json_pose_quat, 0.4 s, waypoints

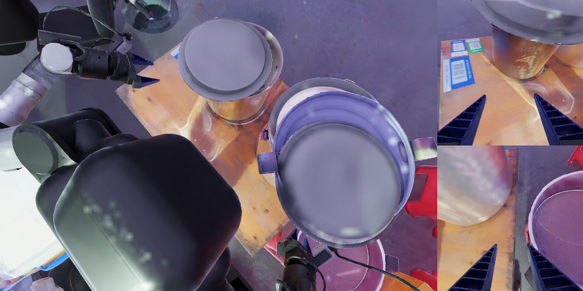R 254 -337 135, 67 19 -72, 6 -98 -20, 48. L 249 410 242, 75 -36 -55, -33 -93 16, 76. Camera 130 -58 958, 15 17 -97, 74 -67 0
{"right": {"position": [0.254, -0.337, 0.135], "rotation": [0.104, -0.927, 0.007, -0.359], "gripper": 0.048}, "left": {"position": [0.249, 0.410, 0.242], "rotation": [0.148, 0.873, -0.113, 0.451], "gripper": 0.076}}

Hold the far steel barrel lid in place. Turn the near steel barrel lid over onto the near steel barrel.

{"right": {"position": [0.250, -0.345, 0.233], "rotation": [0.276, -0.899, 0.214, -0.265], "gripper": 0.042}, "left": {"position": [0.259, 0.396, 0.254], "rotation": [0.293, 0.845, 0.038, 0.446], "gripper": 0.075}}
